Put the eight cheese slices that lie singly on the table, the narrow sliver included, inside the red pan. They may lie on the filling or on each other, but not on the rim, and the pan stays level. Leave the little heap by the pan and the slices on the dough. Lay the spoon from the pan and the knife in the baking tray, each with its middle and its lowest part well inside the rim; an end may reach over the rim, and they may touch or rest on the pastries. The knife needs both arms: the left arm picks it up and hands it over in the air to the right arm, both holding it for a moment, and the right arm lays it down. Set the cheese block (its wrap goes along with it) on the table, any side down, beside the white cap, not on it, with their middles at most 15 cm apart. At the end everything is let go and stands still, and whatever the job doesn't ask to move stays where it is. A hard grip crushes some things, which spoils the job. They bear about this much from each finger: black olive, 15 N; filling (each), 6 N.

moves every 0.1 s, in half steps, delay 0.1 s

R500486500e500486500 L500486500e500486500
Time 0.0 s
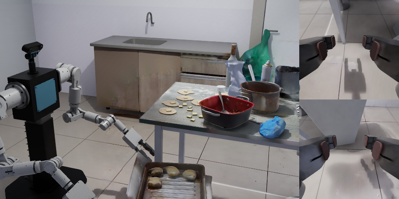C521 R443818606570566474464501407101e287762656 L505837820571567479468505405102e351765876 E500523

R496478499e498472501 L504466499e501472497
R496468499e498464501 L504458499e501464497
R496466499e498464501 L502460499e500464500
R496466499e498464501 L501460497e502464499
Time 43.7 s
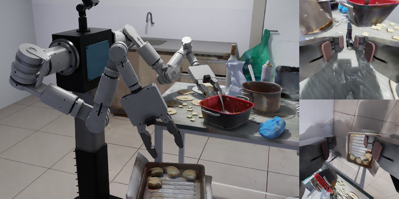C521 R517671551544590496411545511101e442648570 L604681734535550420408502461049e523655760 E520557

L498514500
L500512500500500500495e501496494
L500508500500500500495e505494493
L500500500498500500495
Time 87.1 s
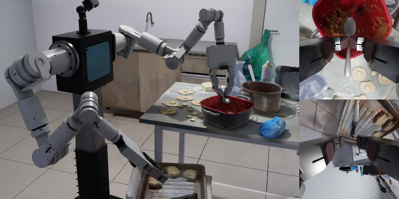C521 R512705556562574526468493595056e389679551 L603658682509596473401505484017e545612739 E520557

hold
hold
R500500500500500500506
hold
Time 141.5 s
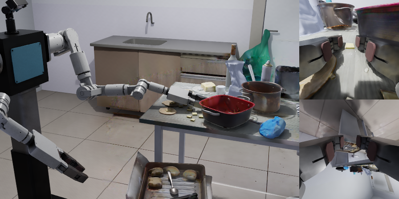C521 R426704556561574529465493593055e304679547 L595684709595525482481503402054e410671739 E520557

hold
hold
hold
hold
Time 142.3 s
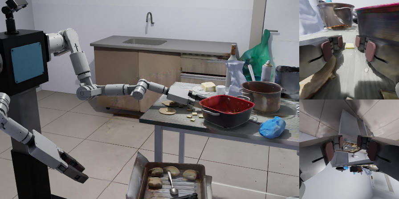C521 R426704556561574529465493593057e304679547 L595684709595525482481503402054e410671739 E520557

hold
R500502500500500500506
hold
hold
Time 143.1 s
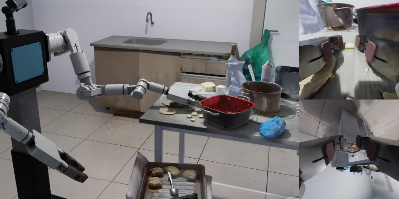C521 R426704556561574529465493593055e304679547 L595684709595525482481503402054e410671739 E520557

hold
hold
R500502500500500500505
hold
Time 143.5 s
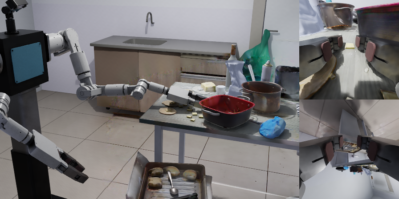C521 R426704556561574529465493593058e304679547 L595684709595525482481503402054e410671739 E520557

hold
L500502502500500500479
L500502500500500500479
L500502500500500500508
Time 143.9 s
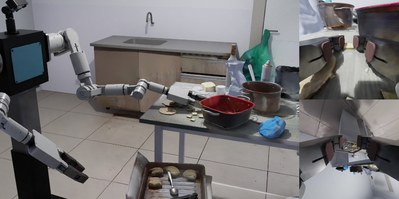C521 R426704556561574529465493593056e304679547 L595684709595525482481503402032e410671739 E520557

hold
hold
hold
L500502500500500500507
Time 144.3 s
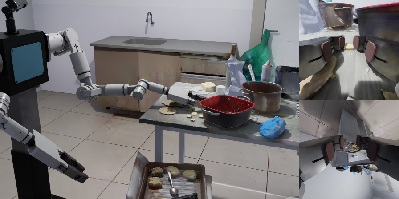C521 R426704556561574529464493593054e304679547 L595684709595525482481503402032e410671739 E520557

hold
hold
L498502500500500500505
R500500500500500500505 L500502502500500500505
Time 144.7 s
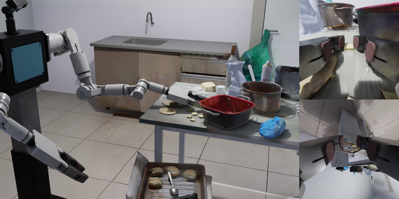C521 R426704556561574529464493593056e304679547 L595684709595525482481503402032e410671739 E520557

L500502500500500500506
hold
R500500500500500500505
hold
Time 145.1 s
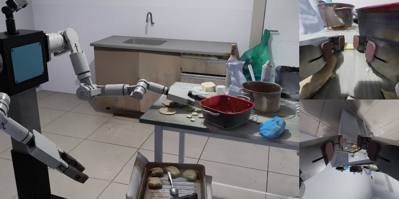C521 R426704556561574529464493593057e304679547 L595684709595525482481503402032e409671739 E520557

hold
R500502500500500500505
hold
hold
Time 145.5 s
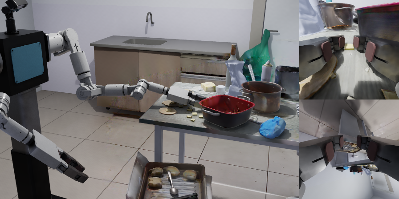C521 R426704556561574529464493593054e304679547 L595684709595525482481503402032e409671739 E520557

R500500500500500500506
hold
hold
R500500500500500500506
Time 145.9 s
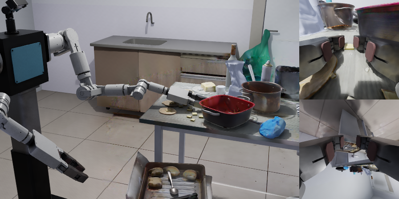C521 R426704556561574529464493593055e304679547 L595684709595525482481503402032e409671739 E520557

hold
hold
R500502500500500500505
hold
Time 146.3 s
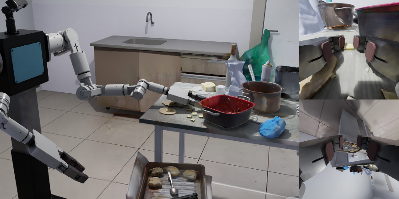C521 R426704556561574529464493593058e304679547 L595684709595525482481503402032e409671739 E520557

hold
hold
hold
hold
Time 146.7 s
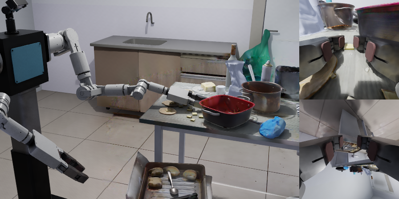C521 R426704556561574529464493593056e304679547 L595684709595525482481503402032e409671739 E520557

hold
hold
hold
hold
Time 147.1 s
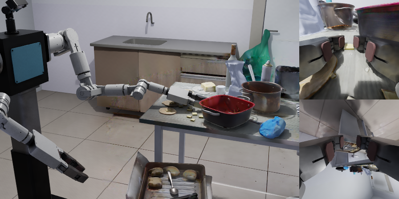C521 R426704556561574529464493593054e304679547 L595684709595525482481503402032e409671739 E520557

hold
hold
hold
R500500500500500500506
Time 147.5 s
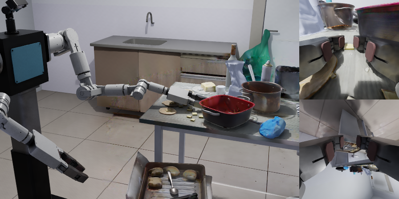C521 R426704556561574529464493593056e304679547 L595684709595525482481503402032e409671739 E520557

hold
hold
R500500500500500500505
L498490504
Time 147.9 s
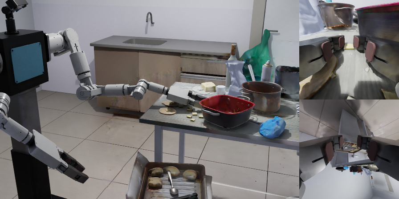C521 R426704556561574529464493593058e304679547 L595684709595525482481503402032e410671739 E520557

L498480506
R500502500500500500506 L499468510
L499454514e514504537
L499452516e514504539
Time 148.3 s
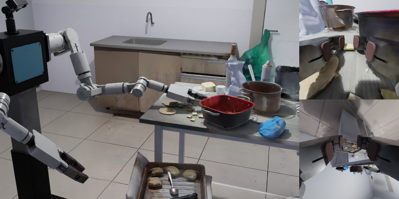C521 R426704556561574529465493593055e304679547 L594680710595526483481503402032e410671741 E520557

R500500500500500500505 L499458516
L498476508
L500492502
hold
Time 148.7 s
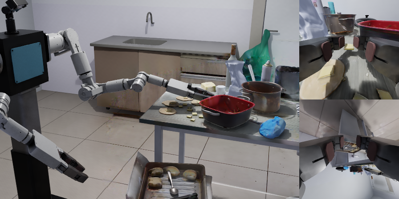C521 R426704556561574529465493593055e304679547 L594674713595526483481503402032e412671746 E520557

hold
hold
hold
hold
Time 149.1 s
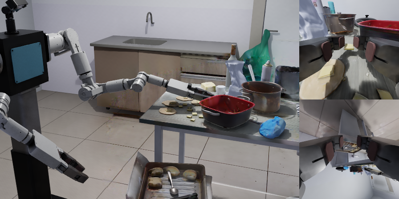C521 R426704556561574529465493593058e304679547 L594674713595526483481503402032e412671747 E520557

hold
hold
hold
hold
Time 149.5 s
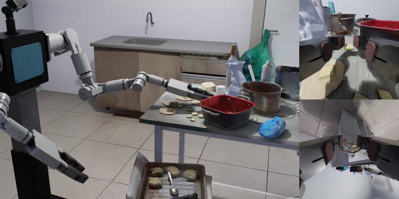C521 R426704556561574529465493593056e304679547 L594674713595526483481503402032e412671747 E520557

hold
hold
hold
hold
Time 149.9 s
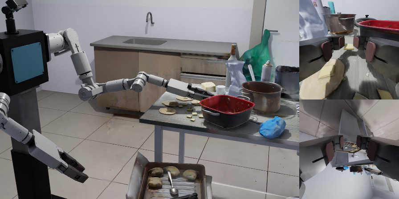C521 R426704556561574529465493593054e304679547 L594674713595526483481503402032e412671747 E520557

R500500500500500500505
hold
hold
R500500500500500500506
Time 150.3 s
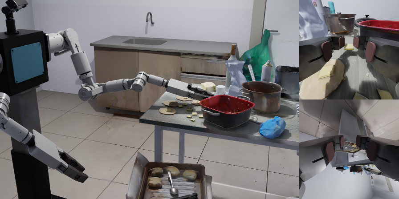C521 R426704556561574529465493593055e304679547 L594674713595526483481503402032e412671747 E520557

hold
hold
R500502500500500500506
hold
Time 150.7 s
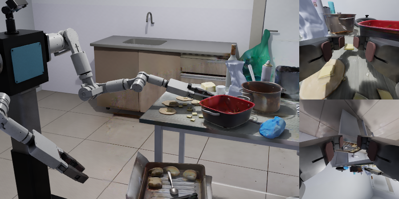C521 R426704556561574529465493593058e304679547 L594674713595526483481503402032e412671747 E520557

hold
R500500500500500500505
hold
hold
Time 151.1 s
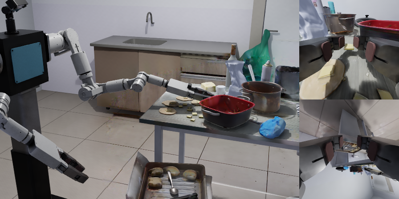C521 R426704556561574529465493593056e304679547 L594674713595526483481503402032e412671747 E520557

hold
hold
hold
hold
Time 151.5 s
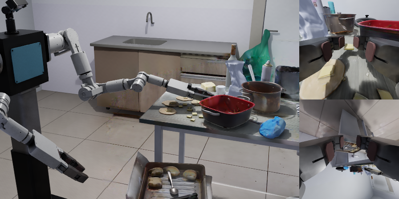C521 R426704556561574529465493593055e304679547 L594674713595526483481503402032e412671747 E520557

hold
hold
hold
R500500500500500500505
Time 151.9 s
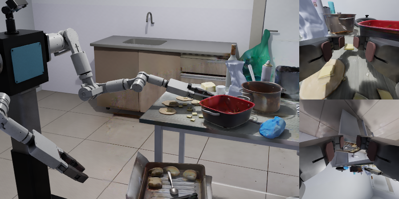C521 R426704556561574529465493593056e304679547 L594674713595526483481503402032e412671747 E520557

hold
hold
R500502500500500500506
hold
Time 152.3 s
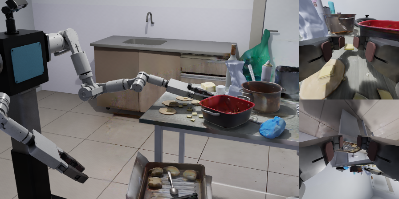C521 R426704556561574529465493593057e304679547 L594674713595526483481503402032e412671747 E520557

hold
R500500500500500500507
hold
hold
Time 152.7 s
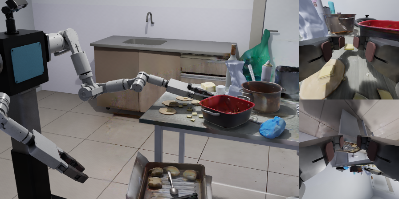C521 R426704556561574529465493593055e304679547 L594674713595526483481503402032e412671747 E520557

R500500500500500500505
hold
hold
R500502500500500500506
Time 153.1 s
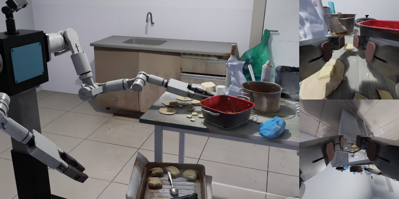C521 R426704556561574529465493593055e304679547 L594674713595526483481503402032e412671747 E520557

hold
hold
R500500500500500500506
hold
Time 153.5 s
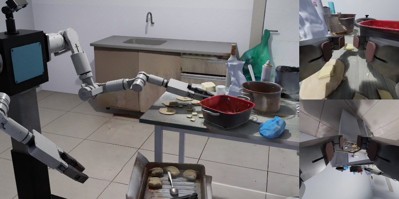C521 R426704556561574529465493593058e304679547 L594674713595526483481503402032e412671747 E520557

hold
R500500500500500500505
L491490490500500502500
L483480483500500504500
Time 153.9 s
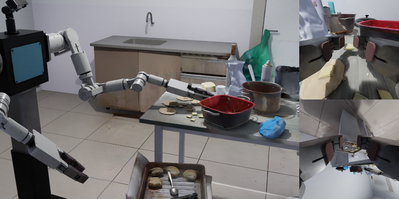C521 R426704556561574529465493593056e304679547 L594674713595526483481503402032e412671746 E520557

L466456464502502508500
L449440445503502510500
L440416431501502510500
L434414428501504510500e526476472
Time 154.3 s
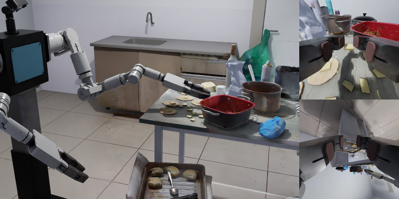C521 R426704556561574529464493593055e304679547 L585666705593533483481503402032e414669742 E520557

L437410421501506510500e539468480
L441418421503506510500
L495458412502512508500
L543504405502516508500e562448506
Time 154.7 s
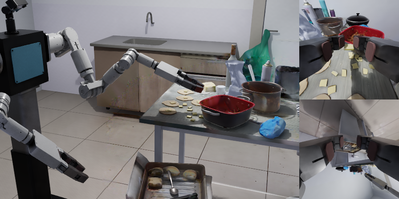C521 R426704556561574529464493593057e304679547 L574650689589541479476503403032e421662735 E520557

L574540426502516508500e566450528
L587556441502516504500
L589562451502514504500
L587562449502512506500
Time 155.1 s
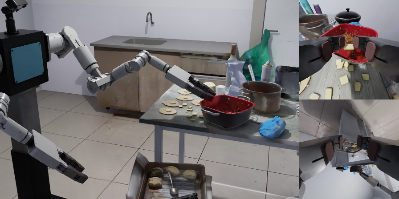C521 R426704556561574529465493593057e303679547 L588659671584545469464503407032e433651737 E520557

L579552455502510504500
R500502500500500500505 L568544460502510504500
L548532471500508502500
L533520484500506502500
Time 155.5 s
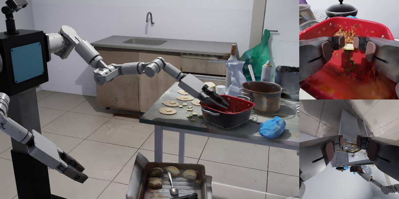C521 R426704556561574529465493593054e303679547 L603670661579548463456502410032e442637736 E520557

R500500500500500500506 L516510493
L506498500
hold
R500502498500500500506
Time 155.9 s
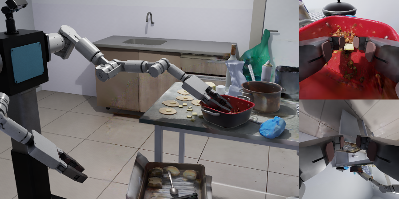C521 R426704556561574529465493593056e303679547 L606672660578549461454502411032e446631736 E520557

hold
hold
R500500500500500500505
hold
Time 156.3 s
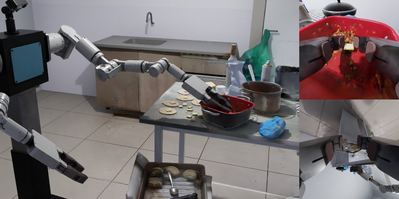C521 R426704556561574529465493593058e303679547 L606672660578549461454502411032e446631736 E520557

hold
R500500500500500500505
hold
hold
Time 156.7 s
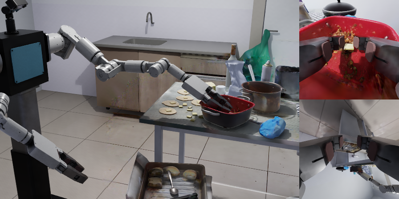C521 R426704556561574529465493593056e303679547 L606672660578549461454502411032e446631736 E520557

hold
hold
hold
hold
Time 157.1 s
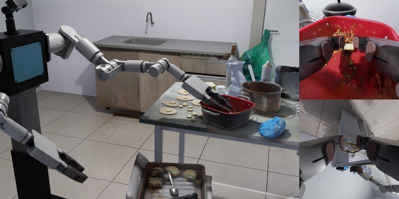C521 R426704556561574529465493593055e303679547 L606672660578549461454502411032e446631736 E520557

hold
hold
hold
hold
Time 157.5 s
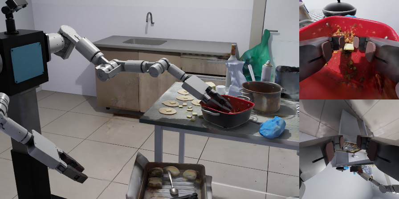C521 R426704556561574529465493593057e303679547 L606672660578549461454502411032e446631736 E520557

hold
hold
R500502500500500500505
hold
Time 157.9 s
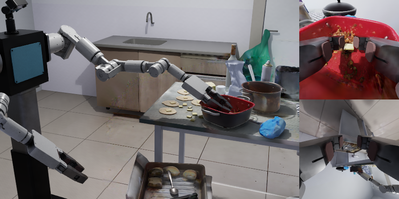C521 R426704556561574529465493593057e303679547 L606672660578549461454502411032e446631736 E520557

hold
R500500500500500500506
hold
hold
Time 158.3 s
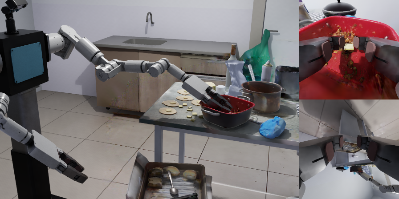C521 R426704556561574529465493593054e303679547 L606672660578549461454502411032e446631736 E520557

R500502500500500500506
hold
hold
R500500500500500500505
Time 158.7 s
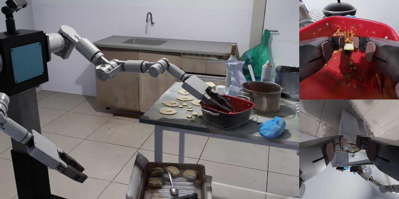C521 R426704556561574529465493593055e303679547 L606672660578549461454502411032e446631736 E520557

hold
hold
R500500500500500500505
hold
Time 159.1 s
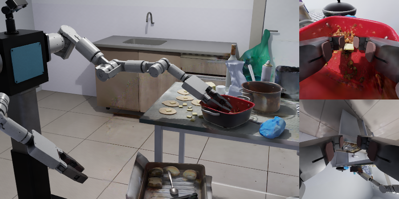C521 R426704556561574529465493593058e303679547 L606672660578549461454502411032e446631736 E520557

hold
hold
hold
hold
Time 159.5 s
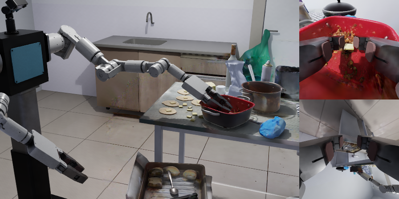C521 R426704556561574529465493593056e303679547 L606672660578549461454502411032e446631736 E520557

hold
hold
hold
hold
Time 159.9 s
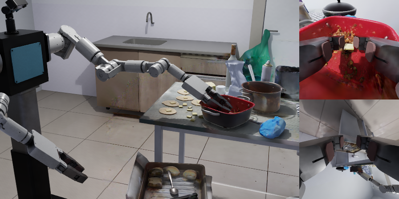C521 R426704556561574529465493593055e303679547 L606672660578549461454502411032e446631736 E520557

hold
hold
hold
hold
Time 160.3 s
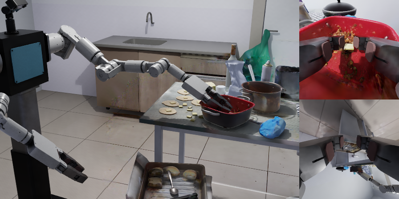C521 R426704556561574529465493593057e303679547 L606672660578549461454502411032e446631736 E520557

hold
hold
R500502500500500500505
hold
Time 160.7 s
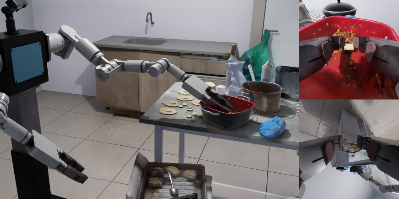C521 R426704556561574529465493593058e303679547 L606672660578549461454502411032e446631736 E520557

hold
R500500500500500500505
hold
hold
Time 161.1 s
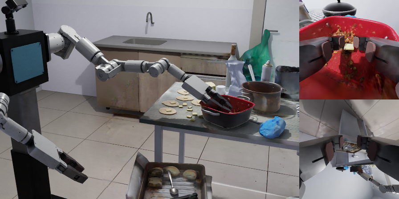C521 R426704556561574529465493593055e303679547 L606672660578549461454502411032e446631736 E520557

R500500500500500500505
hold
hold
hold
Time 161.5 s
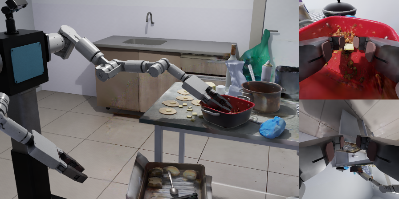C521 R426704556561574529465493593055e303679547 L606672659578549461454502411032e446631736 E520557

hold
hold
hold
hold
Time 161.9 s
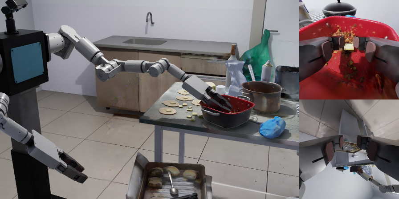C521 R426704556561574529465493593058e303679547 L606672660578549461454502411032e446631736 E520557

hold
hold
hold
hold
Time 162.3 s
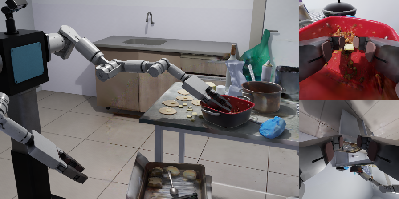C521 R426704556561574529465493593058e303679547 L606672659578549461454502411032e446631736 E520557

hold
R500502500500500500505
hold
hold
